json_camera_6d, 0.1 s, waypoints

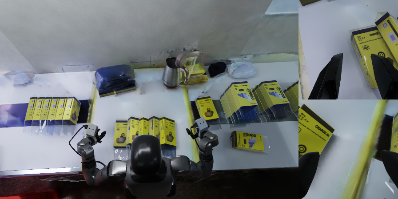R 259 158 1051, -37 -29 88, 89 -37 25, 82. L -275 184 1038, 34 -34 88, 93 25 -27, 37. Camera 1145, -2 -49 -87
{"right": {"position": [0.259, 0.158, 1.051], "rotation": [-0.252, -0.883, -0.397, 0.894, -0.369, 0.253], "gripper": 0.082}, "left": {"position": [-0.275, 0.184, 1.038], "rotation": [0.125, -0.909, -0.398, 0.931, 0.246, -0.271], "gripper": 0.037}}

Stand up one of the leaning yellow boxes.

{"right": {"position": [0.253, 0.160, 1.084], "rotation": [-0.241, -0.880, -0.410, 0.904, -0.357, 0.235], "gripper": 0.082}, "left": {"position": [-0.270, 0.191, 1.077], "rotation": [0.125, -0.920, -0.372, 0.922, 0.246, -0.299], "gripper": 0.000}}
